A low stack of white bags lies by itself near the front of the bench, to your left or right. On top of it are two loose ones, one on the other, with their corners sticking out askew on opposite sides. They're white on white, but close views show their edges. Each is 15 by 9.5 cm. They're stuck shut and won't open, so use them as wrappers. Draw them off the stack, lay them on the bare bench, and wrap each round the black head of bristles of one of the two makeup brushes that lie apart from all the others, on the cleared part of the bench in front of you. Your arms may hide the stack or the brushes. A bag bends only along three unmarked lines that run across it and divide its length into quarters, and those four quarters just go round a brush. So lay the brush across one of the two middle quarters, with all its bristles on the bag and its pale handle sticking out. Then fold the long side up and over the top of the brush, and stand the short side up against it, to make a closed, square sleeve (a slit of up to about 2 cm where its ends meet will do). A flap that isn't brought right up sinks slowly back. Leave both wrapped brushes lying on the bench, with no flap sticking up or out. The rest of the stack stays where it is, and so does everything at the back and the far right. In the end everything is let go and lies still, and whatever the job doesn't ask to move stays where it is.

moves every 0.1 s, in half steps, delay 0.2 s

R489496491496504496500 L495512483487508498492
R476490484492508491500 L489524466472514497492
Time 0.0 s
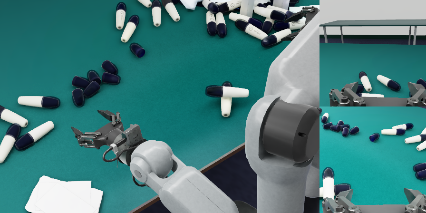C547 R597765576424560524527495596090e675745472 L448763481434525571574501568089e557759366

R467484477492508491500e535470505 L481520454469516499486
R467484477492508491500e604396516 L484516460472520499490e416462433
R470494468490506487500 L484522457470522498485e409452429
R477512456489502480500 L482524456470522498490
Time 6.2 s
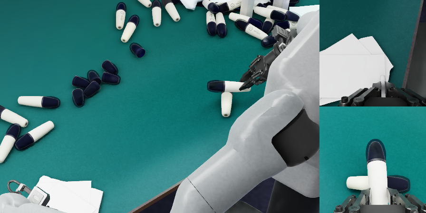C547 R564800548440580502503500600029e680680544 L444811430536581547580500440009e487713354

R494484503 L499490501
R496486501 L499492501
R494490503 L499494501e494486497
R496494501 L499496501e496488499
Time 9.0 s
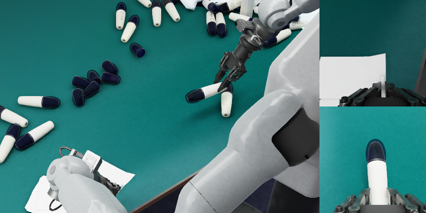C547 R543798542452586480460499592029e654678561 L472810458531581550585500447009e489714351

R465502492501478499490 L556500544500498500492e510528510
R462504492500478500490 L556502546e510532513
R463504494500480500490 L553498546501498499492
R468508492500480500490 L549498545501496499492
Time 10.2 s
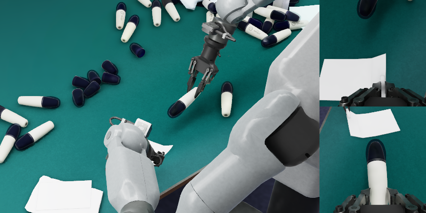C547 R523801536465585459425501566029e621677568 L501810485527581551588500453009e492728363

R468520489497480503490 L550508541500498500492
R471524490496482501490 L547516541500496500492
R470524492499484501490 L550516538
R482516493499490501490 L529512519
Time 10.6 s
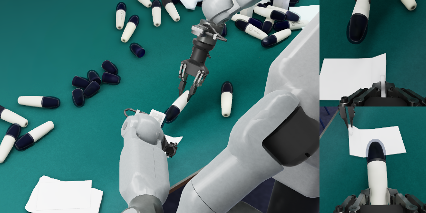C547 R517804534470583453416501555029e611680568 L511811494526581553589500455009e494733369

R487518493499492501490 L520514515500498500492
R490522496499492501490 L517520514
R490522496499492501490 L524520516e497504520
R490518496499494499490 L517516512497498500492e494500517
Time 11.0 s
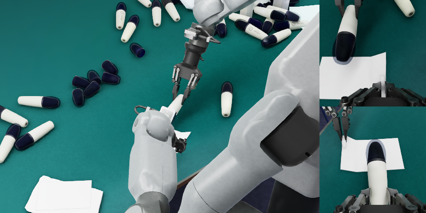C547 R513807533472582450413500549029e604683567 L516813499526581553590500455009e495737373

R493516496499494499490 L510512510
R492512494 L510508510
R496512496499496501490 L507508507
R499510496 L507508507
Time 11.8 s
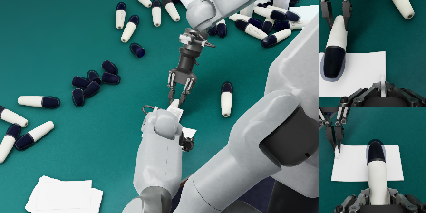C547 R511810532474581448410500544029e598686565 L520817502526581553590500457009e495738377

R500504497
hold
hold
hold
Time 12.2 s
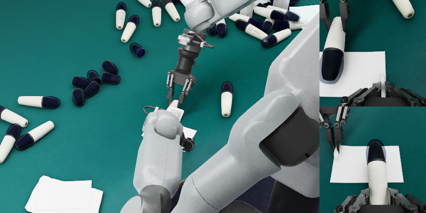C547 R510811532475581448410500543029e597687565 L520818502525581553590500457009e494738378

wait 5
R501504501
R503508503
R504510501
R504510501500502500490
R501510501
R501510501
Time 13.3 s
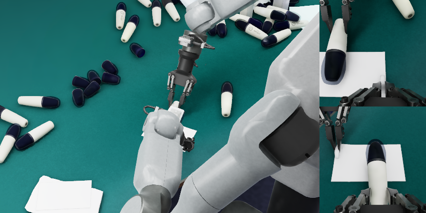C547 R511813532475581447410500543029e597688565 L520818502525581553590500457009e494738378

R500512503
R500512503
R501512501
R500510500
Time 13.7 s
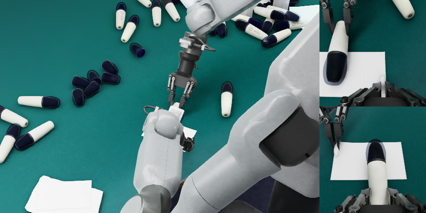C547 R511815532475581447410500543029e597689565 L520818502525581553590500457009e494738378

R500500500
R500500500
R501498501
hold
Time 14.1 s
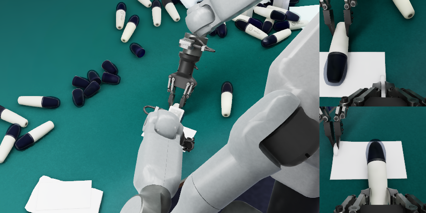C547 R511815532475581447410500543029e597689565 L520818502525581553590500457009e494738378

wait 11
R499502501 L497486500
R497504503 L496472501
R497504503 L490460504
L487456507
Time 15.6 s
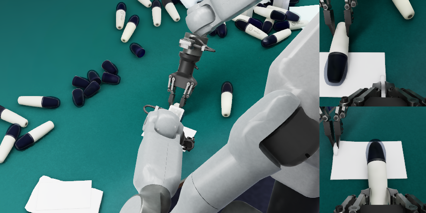C547 R511815533474581448410500543029e597689565 L520816502525581552590500457009e493737378

L479456509
L474458511
L467464512
L466468513
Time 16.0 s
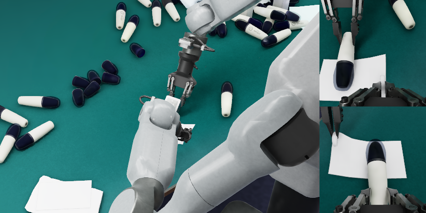C547 R511815533474581448410500544029e596689565 L517807504526581553590499457009e489732379

L464476515
L463482513
L463488513
L463492516e477470517
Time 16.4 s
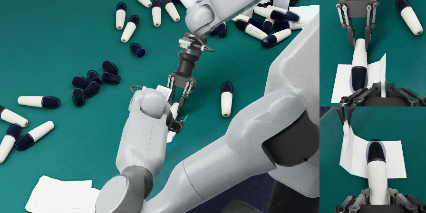C547 R511815533474581448410500544029e596689565 L510802507526581553590500457009e483725382

L463498516e477468519
L463502513
L471508511
L473512509
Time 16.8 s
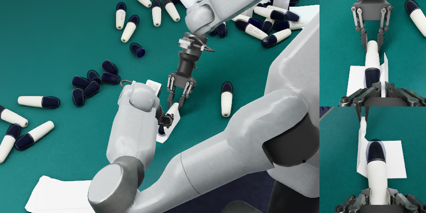C547 R511815533474581448410500544029e596689565 L504800511525581553590500457009e480722386

L473518509
L474522508e488482517
L479524507e487480518
L479524507
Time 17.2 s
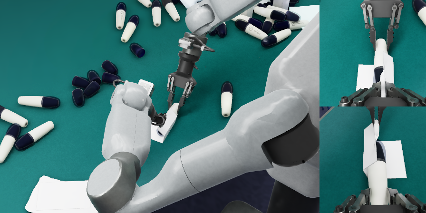C547 R511815533474581448410500544029e596689565 L499803513526581553590499457009e479721388

L484522504
L487520504
L492512500500500500515
L496506499501500501515e496492501
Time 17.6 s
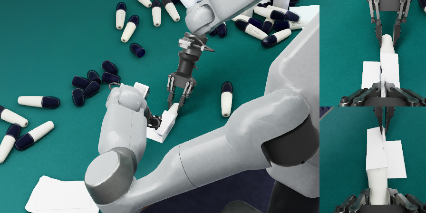C547 R511815533474581448410500544029e596689565 L497807514526581553590500457009e478719391

L496502499500500503513e496492501
L497502497
hold
hold
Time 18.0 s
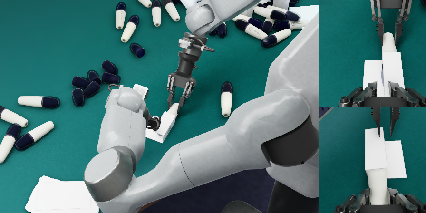C547 R511815533474581448410500544029e596689565 L496808514525581553590500457022e478719392

hold
L494488503
L489478503
L469484514
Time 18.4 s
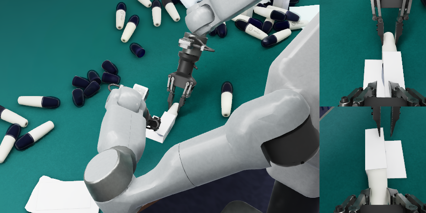C547 R511815533474581448410500544029e596689565 L496808514525581553590500457022e478718392

L454498519
L460522516
L474538508e498498524
L493552498e501504518
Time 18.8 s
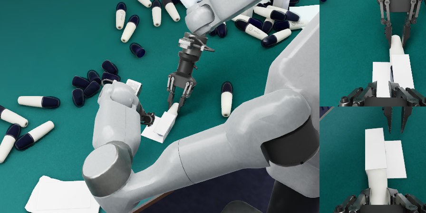C547 R511815533474581448410500544029e596689565 L489806517525581554590501457022e477717395

L496554496
L499544496
L502536493
L499520496
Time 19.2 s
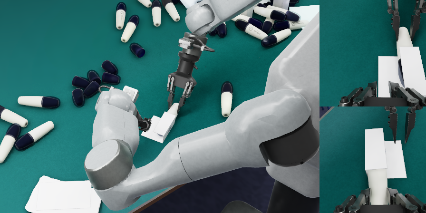C547 R511815533474581448410500544029e596689565 L489814518525581553590501456022e478718398

L499514499
L499508499500498500477
L500506497500498500477
L503504497499500499486
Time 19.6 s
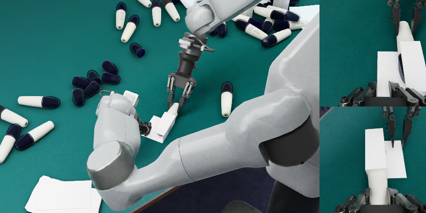C547 R511815533474581448410500544029e596690565 L489818517524581553590501457014e478720399

L506504497499500499492
L504504499499500499492
L504502499499500499492
L504494499497500494492
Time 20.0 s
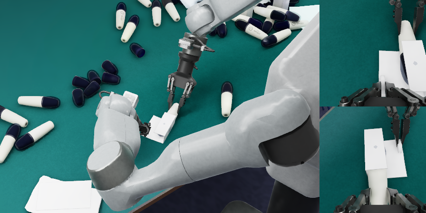C547 R511815533474581448410500544029e596690564 L488818517524581553590501457009e478720399

L507484499495502489492
L508472500491502479492
L510466499486500471492
L504478501492498483492
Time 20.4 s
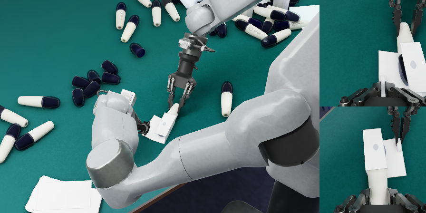C547 R511815532475581447410500543029e596690564 L490815516532581549590491457009e478719400

L501484501492498483492
L507480499489500474492e496484537
L500484503492500483492e495482532
L497490503493500487492
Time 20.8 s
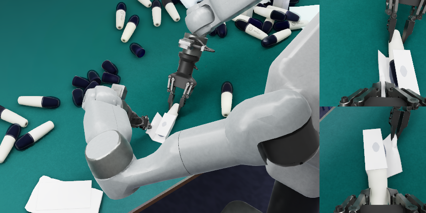C547 R511815532475581447410500543029e596690564 L493812515544578544587474458009e477717404

L504490499492500483492
L503492500492498483492
L499494501495498489492
L499496501496498493492
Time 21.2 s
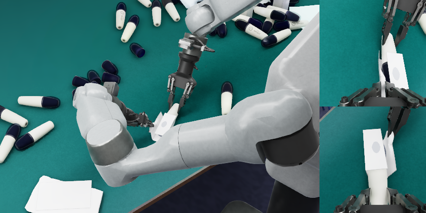C547 R511815533475581447410500543029e596690564 L495810514555574538582459460009e477716411

L501496501496498493492
L503496500496500490492
L504496499496500490492e500490520
Le497488511
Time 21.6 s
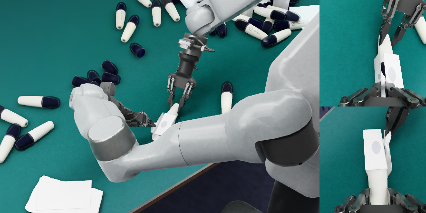C547 R511815533475581447410500543029e596690564 L496809514561571536579452462009e478716414

L494496503
L493496504
L494498503
L494498503
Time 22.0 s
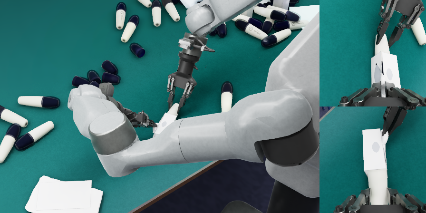C547 R511815533475581447410500543029e596690564 L497809513562570535578449463009e478715415

L494498503
L494498503
L496498501
hold
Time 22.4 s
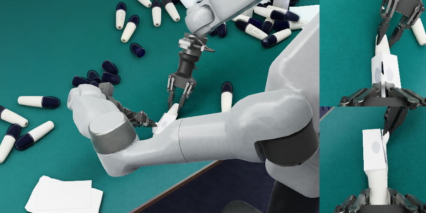C547 R511815533475581448410500543029e596690564 L496809514562570535578450463009e478715416

hold
hold
hold
hold
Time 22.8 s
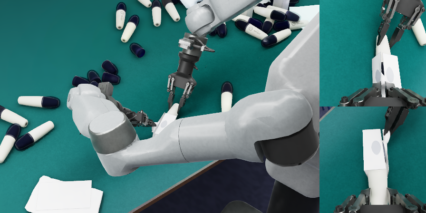C547 R511815533475581448410500543029e596690564 L496808514562570535578450463009e478714416

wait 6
R500498500 L499498501500500500514
L497496503500500500506
R500498500500500500514 L496496501500500500507
R500498500500500500512 L497496503
R500498500499500501517
R499496499499500501509
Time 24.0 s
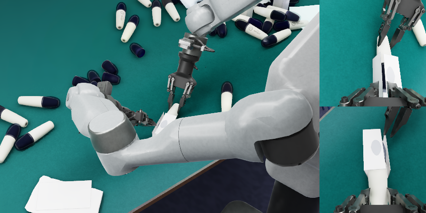C547 R511816533475582448410500544038e596690565 L495808514562570536578450463016e478714416

R499498499500500500505
hold
R497498497
R497498497
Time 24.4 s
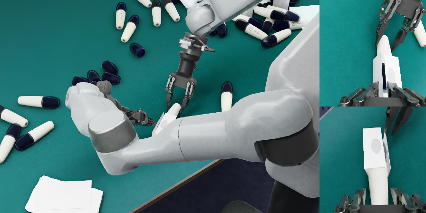C547 R511815533475581448410500544046e597689565 L495808514562570536578450463016e478714416

R501484504 L494486497
R505468511 L490472493
R509442527 L479450490
R515422536 L478436488
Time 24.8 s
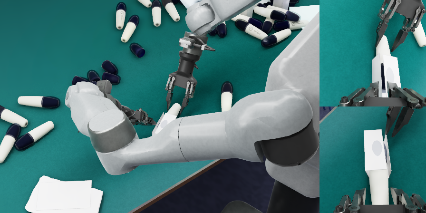C547 R512813533475581447410500543046e598687565 L494805514562570535578450463016e477712415

R507446527 L485454495e483466486
R500480514 L497482500e492480497
L503504497
hold
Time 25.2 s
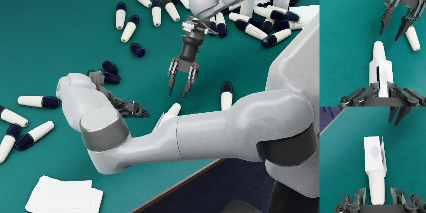C547 R513803538474581448410500543046e603682567 L491797512562570536578450463016e474708412

hold
hold
hold
hold
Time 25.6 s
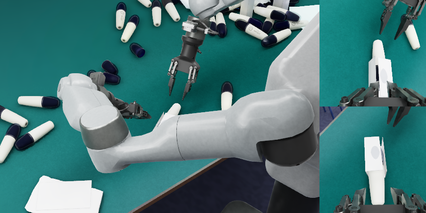C547 R513803538474581448410500543046e603682567 L491797512562570535578450463016e474707412

hold
hold
hold
hold
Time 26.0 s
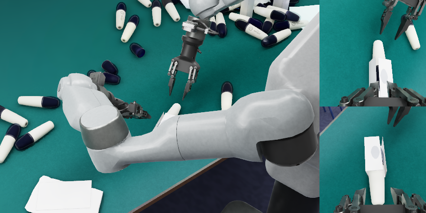C547 R513803538474581448410500543046e603682567 L491797512562570535578450463016e474707412

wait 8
R510484502503498500500 L481486480500496506500
R518468505507496499500 L463472461501494510500
R517456509508496500500 L456464454501492510500
R517460509511496500500 L460476455501492510505
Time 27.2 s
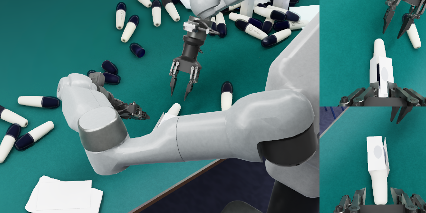C547 R515802538476582448410500543046e604681567 L489796509559572536580452464016e473706409

R522468509511494500500 L459488451501492510505
R524470508511494500500 L453494445500492511500e493470443
R513480507508498500500 L471494467500496506500e494472470
R514484506508496500500 L472496468500496506500
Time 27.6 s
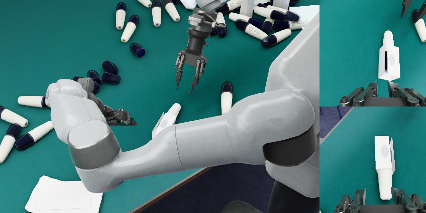C547 R521795539479587455408498539046e610674568 L478792498550576541586459470020e471700394

R522488509513494499500 L463502455501492510500
R528484509513494499500 L447502442501490513500
R514486506508496500500 L471500464500496506500
R515492507508496500500 L472500468500496506500
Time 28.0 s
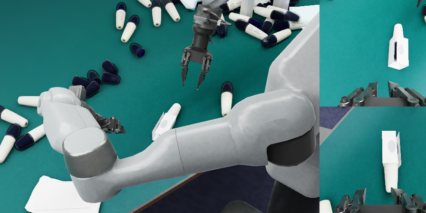C547 R526793540482590460407497535046e614671568 L470792490543579544590465475020e470696386

R522494509513492499500 L460502455501492510500
R528494509514492497500 L446506441501490513500
R514494506508496500500 L472502466501496507500e502482473
R517494506508496500500 L472502468501494507500e502482476
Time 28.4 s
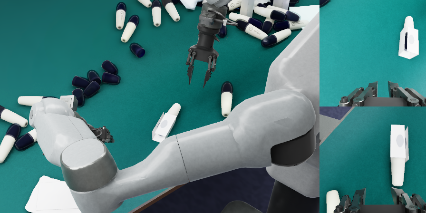C547 R531792541485593467405496531046e617668568 L461793481536581546593471479020e471694378

R525496509513494499500 L461504457501492510500
R527496508513492499500 L449508441501490510500
R515496505508496500500 L471506464500494506500
R515498507508496500500 L471506464500494506500
